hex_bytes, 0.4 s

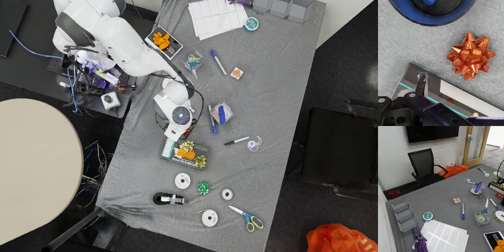R -44 1205 147, -3 100 1, 98 3 19, 88. Camera 1312, 0 99 12, 100 0 0

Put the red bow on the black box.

808812A327F07EE89F000
